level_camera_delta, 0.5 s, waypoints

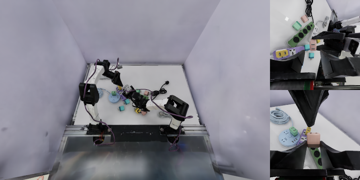R -68 784 475, -58 14 80, 75 -30 59, 41. L -113 748 509, 86 50 -11, 29 -65 -70, 56. Camera 944, 0 86 52, 100 0 0

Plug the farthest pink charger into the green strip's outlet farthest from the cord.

R500502499500499499459 L521520487500499499499
